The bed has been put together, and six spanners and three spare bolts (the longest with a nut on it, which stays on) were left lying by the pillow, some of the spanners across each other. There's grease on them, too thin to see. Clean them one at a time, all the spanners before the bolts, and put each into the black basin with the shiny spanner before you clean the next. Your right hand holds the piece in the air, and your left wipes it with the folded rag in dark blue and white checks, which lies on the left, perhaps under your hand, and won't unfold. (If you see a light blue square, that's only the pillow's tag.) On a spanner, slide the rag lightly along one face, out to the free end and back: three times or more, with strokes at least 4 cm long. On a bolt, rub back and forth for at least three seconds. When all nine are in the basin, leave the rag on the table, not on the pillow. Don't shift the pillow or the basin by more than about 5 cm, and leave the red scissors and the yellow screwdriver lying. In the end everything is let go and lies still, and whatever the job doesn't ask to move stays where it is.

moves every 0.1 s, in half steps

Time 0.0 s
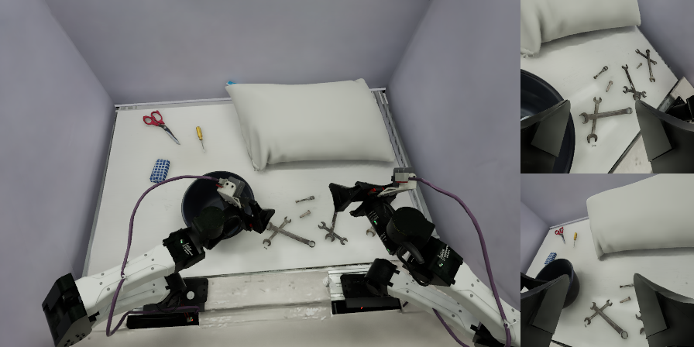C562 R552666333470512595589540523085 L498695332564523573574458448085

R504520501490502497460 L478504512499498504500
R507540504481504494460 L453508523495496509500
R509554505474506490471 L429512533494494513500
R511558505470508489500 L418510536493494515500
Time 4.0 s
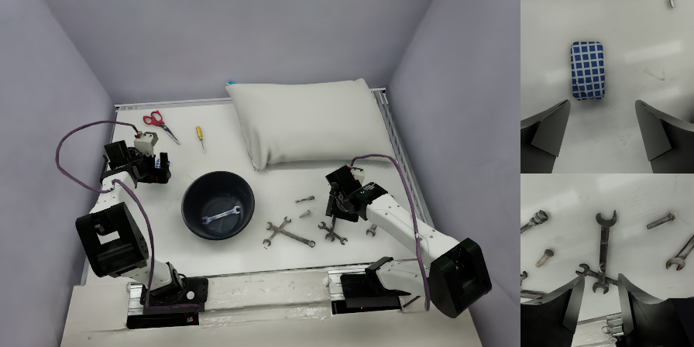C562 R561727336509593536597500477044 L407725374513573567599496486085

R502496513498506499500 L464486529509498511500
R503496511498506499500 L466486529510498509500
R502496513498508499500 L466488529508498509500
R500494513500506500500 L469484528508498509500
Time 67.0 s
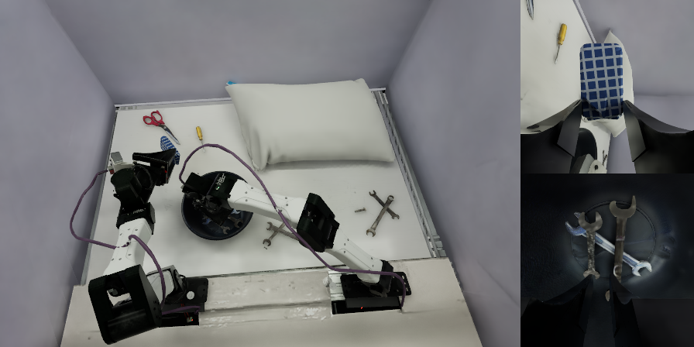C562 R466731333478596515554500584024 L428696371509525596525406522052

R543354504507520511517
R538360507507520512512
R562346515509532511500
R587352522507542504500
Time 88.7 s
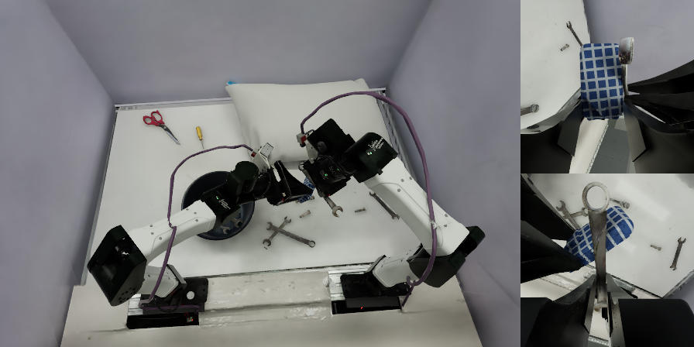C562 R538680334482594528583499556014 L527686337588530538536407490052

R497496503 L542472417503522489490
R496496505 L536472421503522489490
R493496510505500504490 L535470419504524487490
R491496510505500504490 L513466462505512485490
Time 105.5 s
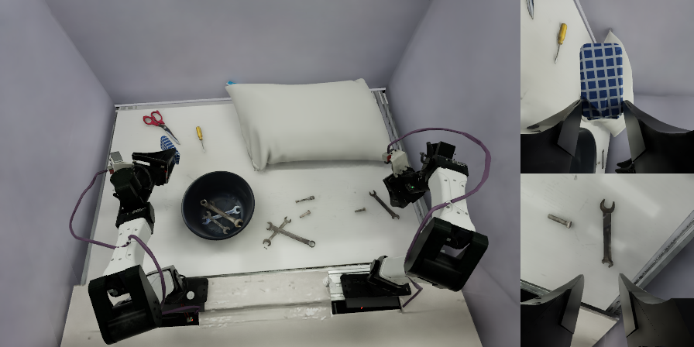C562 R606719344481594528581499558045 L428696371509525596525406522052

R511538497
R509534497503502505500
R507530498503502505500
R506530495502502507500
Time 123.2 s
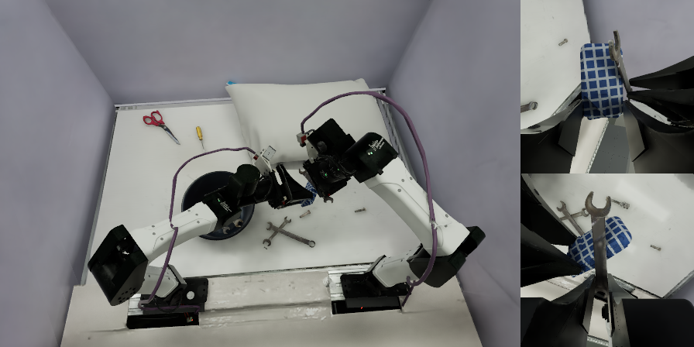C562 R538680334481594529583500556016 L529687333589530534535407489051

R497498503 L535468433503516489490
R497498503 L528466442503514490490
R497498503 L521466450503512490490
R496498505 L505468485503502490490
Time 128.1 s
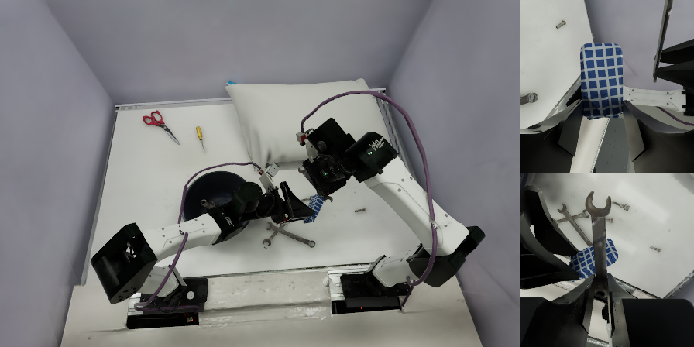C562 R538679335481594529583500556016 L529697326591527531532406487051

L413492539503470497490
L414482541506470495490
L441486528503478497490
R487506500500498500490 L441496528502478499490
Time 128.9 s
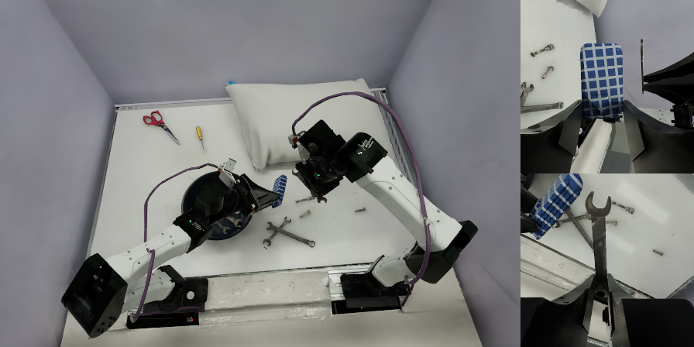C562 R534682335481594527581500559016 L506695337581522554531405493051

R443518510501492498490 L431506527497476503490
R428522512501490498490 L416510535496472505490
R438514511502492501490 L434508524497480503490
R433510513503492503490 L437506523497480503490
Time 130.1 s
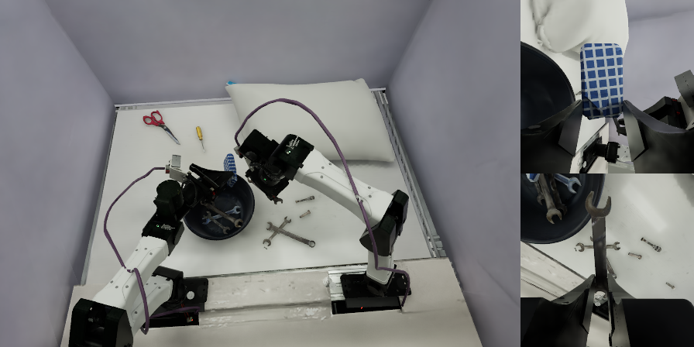C562 R504694338480596520569499572016 L473694352553522582530405506051

R434516503500488500490 L443510516497486503490
R421514505500486500490 L424510525496480505490
R441514501499488498490 L442508518496486505490
R445522496499486498490 L447508517496486505490
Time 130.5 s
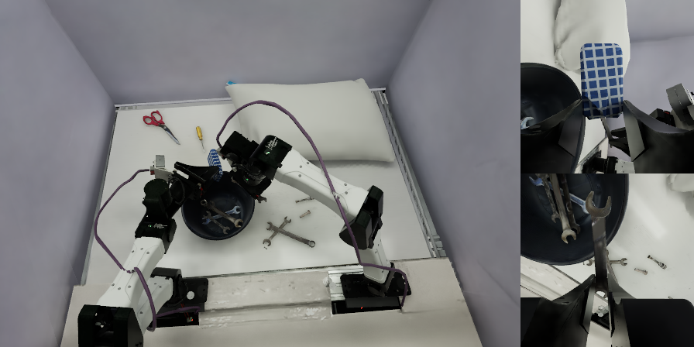C562 R493697340478595520566500575016 L462695356543523587529405511051

R450526493499484498490 L444506521499486504490
R436528497499482502490 L426504530499480504490
R449522497499486502490 L445502523499486504490
R450536493499484502490 L446494526503486505490
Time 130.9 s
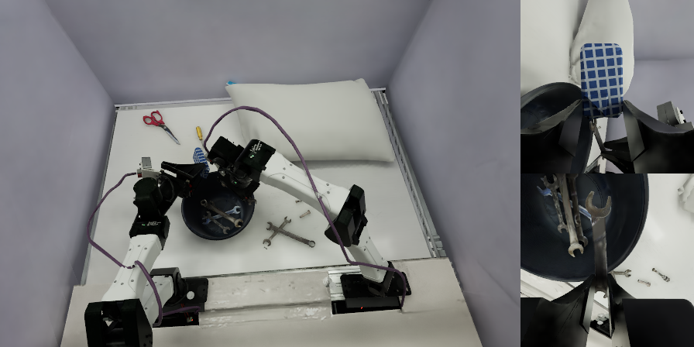C562 R485703341478596519562499579016 L451698360533526591527405518051

R452544494499484502490 L443484529507486506490
R442552499501482502490 L426480538507480506490
R452544500499484502490 L442476533508484507490
R459554498498488499490 L446466534510486507490
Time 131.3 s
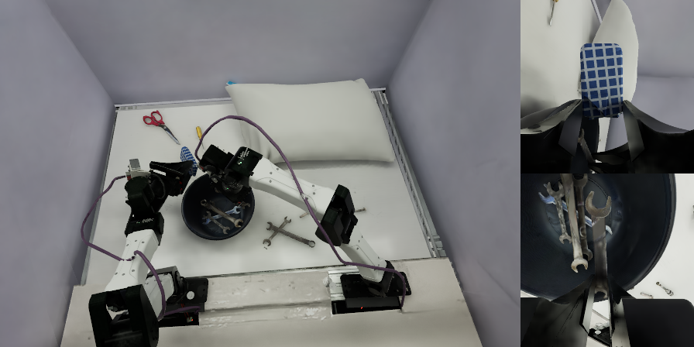C562 R479713340479596516557499582016 L441700363522529593524406523051

R465550498498492499490 L447460536512486508490
R467546498498494501490 L438462538512484508490
R474536496 L457464531510490507490
R481536494 L477466520510494507490
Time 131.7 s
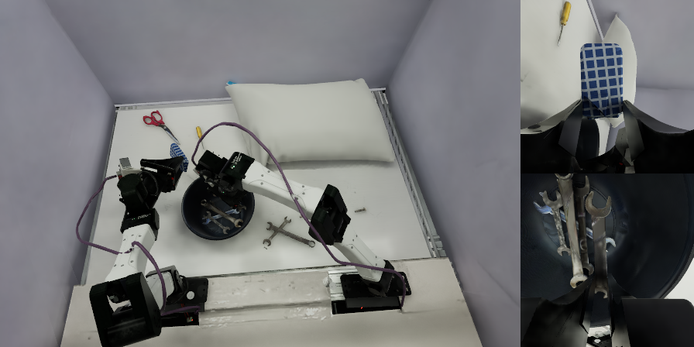C562 R476721341480597515556499583016 L433700367515528595523406525051

R486530492 L493464515510500507490
R488530490 L496462513510500507490
R493528489498496499490 L496464513510500507490
R490516491 L496466513508500507490
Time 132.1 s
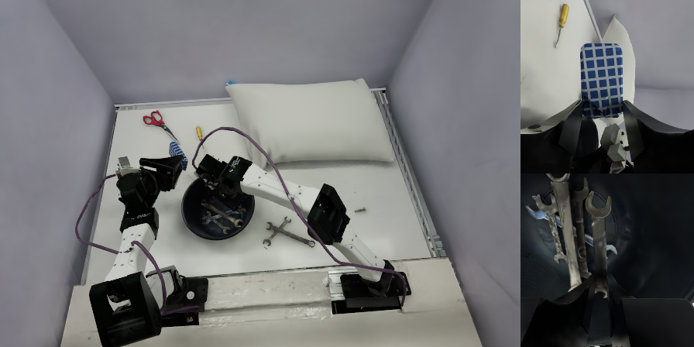C562 R475725341480597515556499583016 L433698367515527595523406523051

R490514491 L497470511508500507490
R493520489 L498484506505500506490
R495524488
R495524488
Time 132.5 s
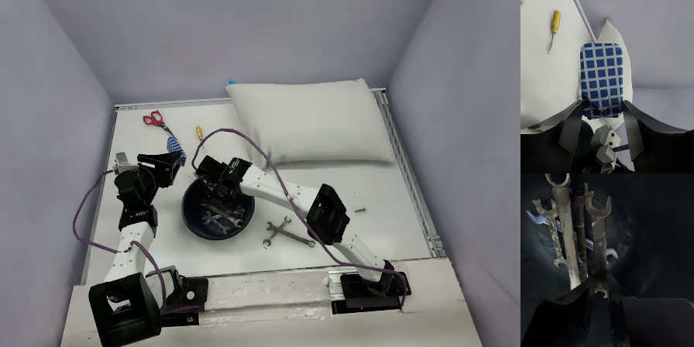C562 R475727342479597516556499583016 L432695369514524596526405520051

R495520488
R498518487497496497514
R500512487497496497512
R500510487496496499511
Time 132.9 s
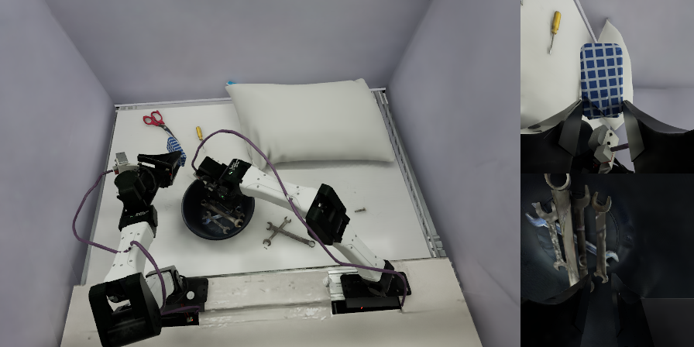C562 R474728342478596516556499583027 L432695369514524596526406520051

R500510487
R502512486497496497500
R504510487497496497500
R503510489
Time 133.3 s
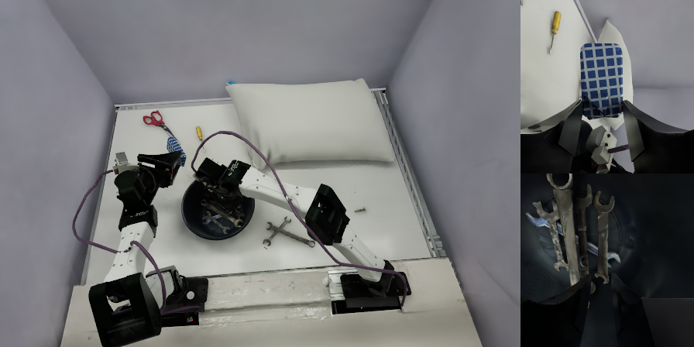C562 R474729341479597515555499584027 L432695369514524596526406520051

R502504492
hold
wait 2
R509470498
R514440496
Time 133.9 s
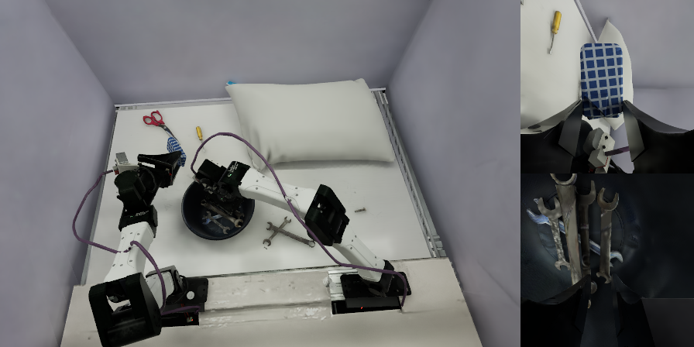C562 R474729340480597514554499584027 L432696369514524596526406520051

R526396491502498501508
R531356488505496506508
R557346477504494507506
R554372479504496507500
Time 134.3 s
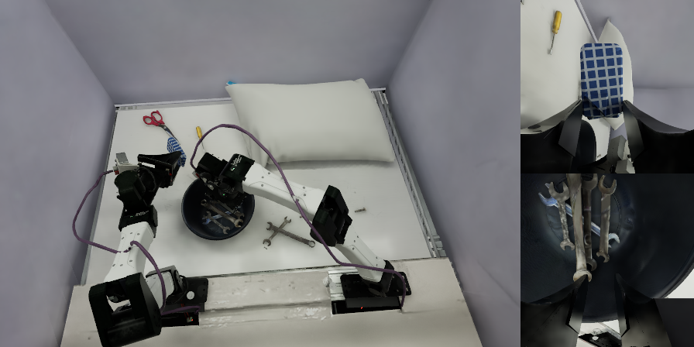C562 R478716338479597514552499585034 L432696369514525596526406520051

R572374469504494507500
R583412467502494507500
R599448463501494502500
R600462465503494505500
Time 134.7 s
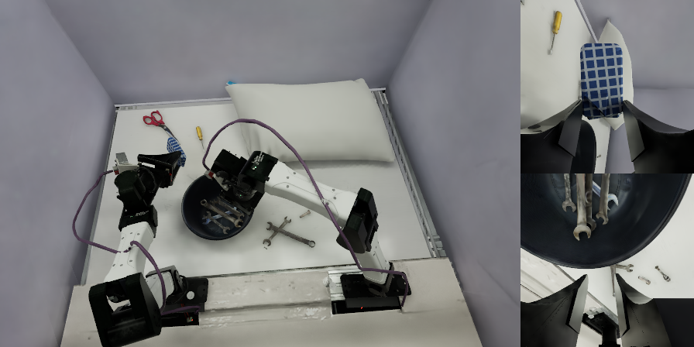C562 R489706332478597513549499587034 L432696369514525596526406520051

R558464486505498510500
R548470494508498515500
R551484490508496515500
R573500480507496512500
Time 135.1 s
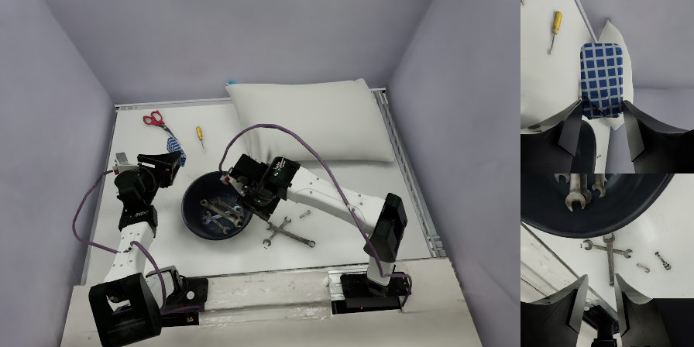C562 R500704328477596513547500588034 L432696369514524596526406520051

R553488489507498512500
R543490496509498517500
R541506496509496517500
R562530487507496512500
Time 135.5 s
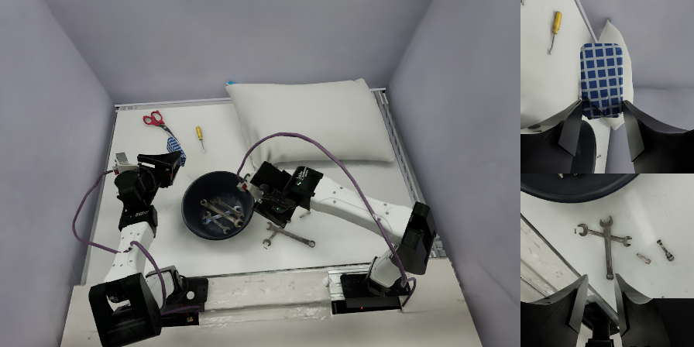C562 R510706324474596514545500589034 L432696369514524596526406520051

R543516494507496512500
R529518502508496515500
R519530506509496517500
R529548500507496512500
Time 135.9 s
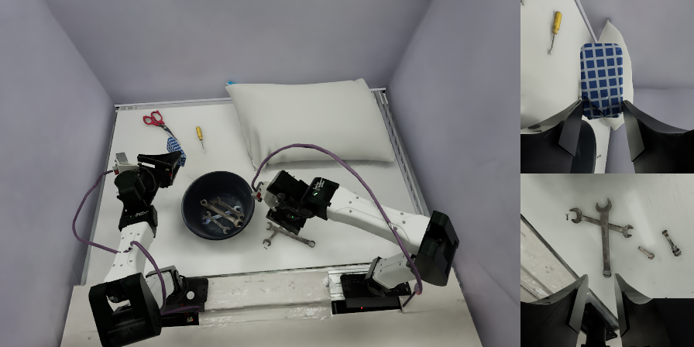C562 R520714321472595513543500590034 L432696369514524596526406520051

R525540501507496512500
R505526510508496515500
R494520513508498515500
R492518512507498512500
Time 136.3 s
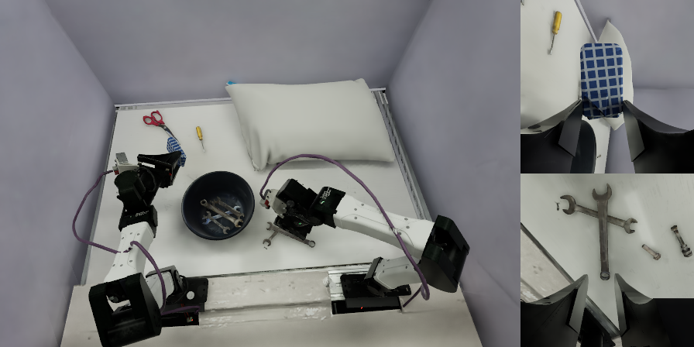C562 R524721319470595513541500591034 L432696369514524596526406520051

R494516513507498512500
R494510513507500511500
R494508513505500510500
R495504511505500510500
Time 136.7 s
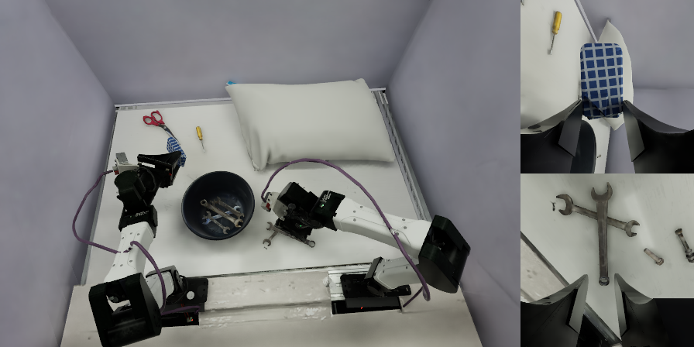C562 R525724320469594514540500592034 L432696369514524596526406520051

R495506509505500510500
R498508508504502507500
R497502510504502507500
R495494511503502509500
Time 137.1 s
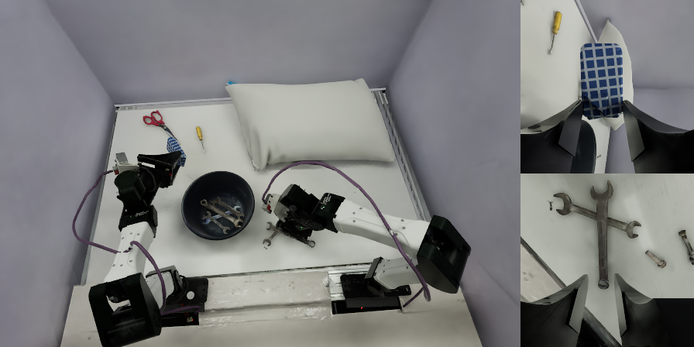C562 R525727319468594514539500592034 L432696369514524596526406520051

R495492511504502507500
R495492509504502507500
R496490507504502507500
R496492507503502505500
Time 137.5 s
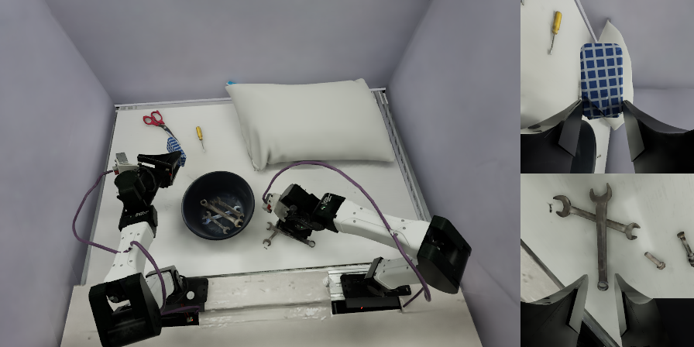C562 R525727320467593515539500592034 L432696369514524596526406520051

R496492507503502505500
R496494505
R497496503
hold
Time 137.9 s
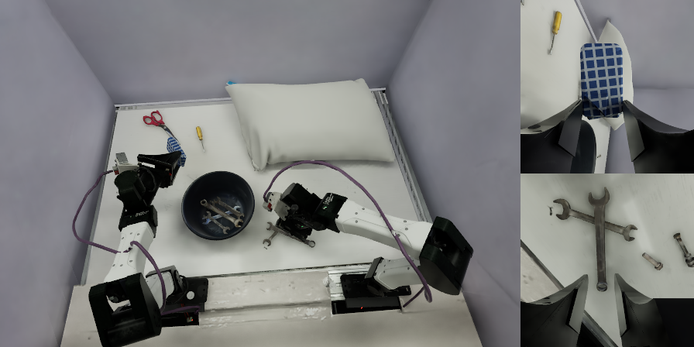C562 R524726321465592516540499592034 L432696369514524596526406520051

hold
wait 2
R498520499
R496538499
R497554497
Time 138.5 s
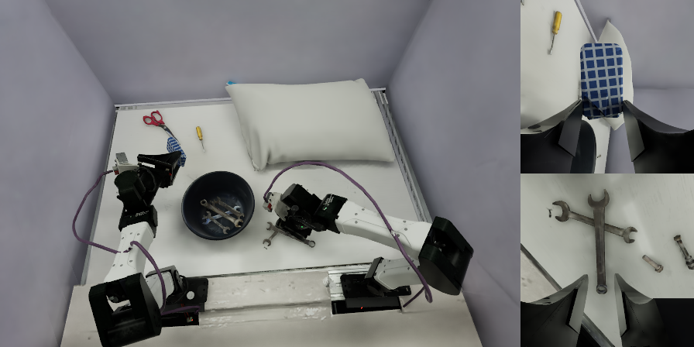C562 R524728321464592516540499592034 L432696369514524596526406520051

R497560495499498498500
R494554498
R492546500
R492534500
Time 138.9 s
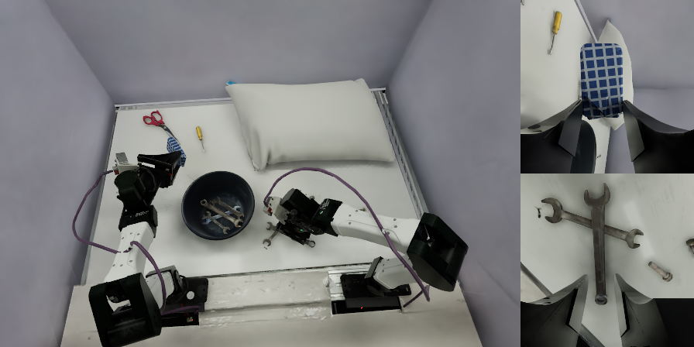C562 R524734321465592516540499592034 L432696369514524596526406520051

R494530498
R497530497
R500532494
R500534494
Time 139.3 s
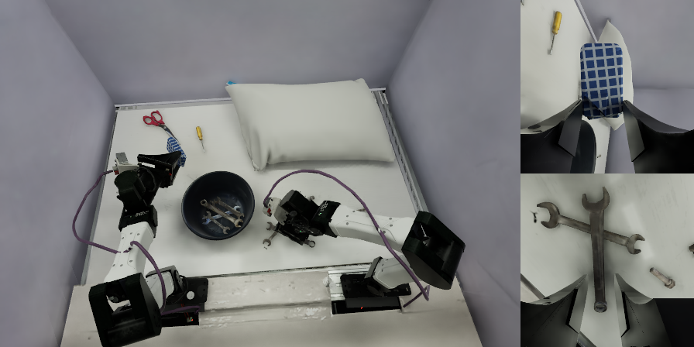C562 R524737321464592517540499592034 L432696369514524596526406520051

R500532494
R500526494
R500520494
R502516492
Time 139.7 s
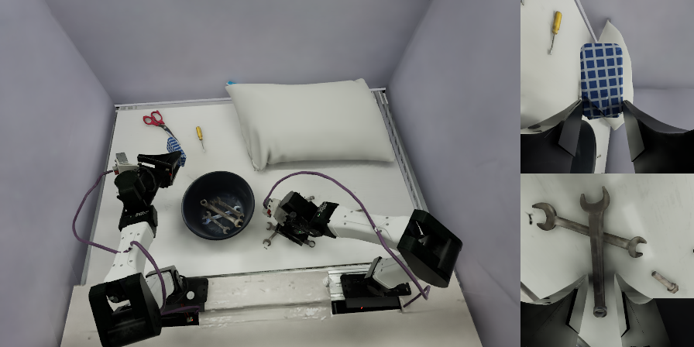C562 R523739321463591517540499592034 L432696369514524596526406520051

R502516492
R503516490
R503516490
R505514491
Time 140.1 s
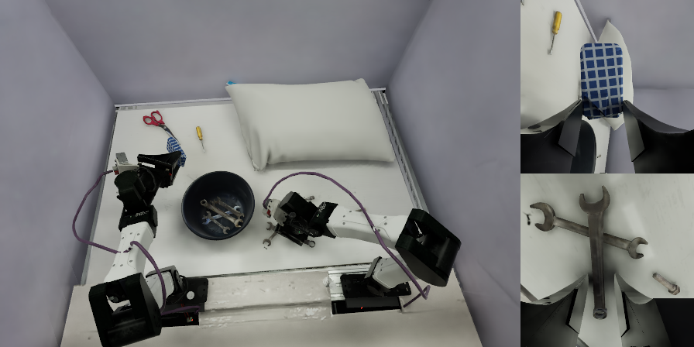C562 R524740321464592517540499592034 L432696369514524596526406520051

R504508495
R501506496
R501504496
R501504496
R501504496
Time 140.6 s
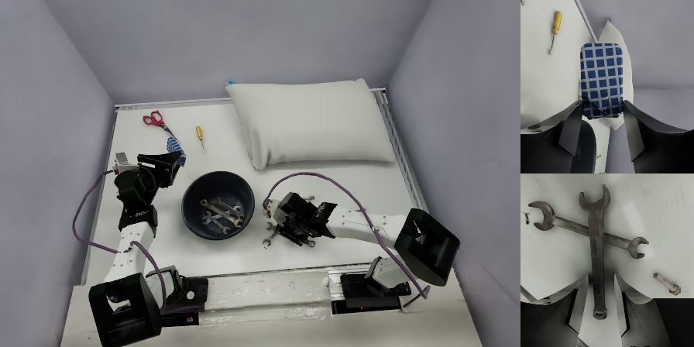C562 R524740321464592517540499592035 L432696369514524596526406520051

R503504497
R503504497
R503504497
R503504497
R501504496
R501504496
R503504497498500499465
R503504497498500499465
R503504497498500499478
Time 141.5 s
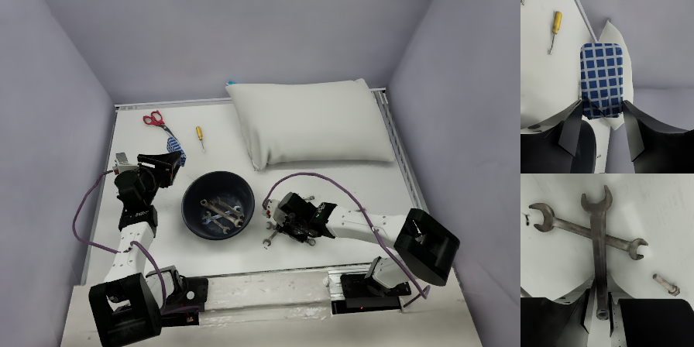C562 R523740321464592517539498592014 L432696369514524596526406520051

R506502495496500499486
R506502495496500499486
R506502495496500499486
R506484495 L526500489500508500490
R504464495 L553500476500518500490
R506440495496506499490 L579500465500526500490
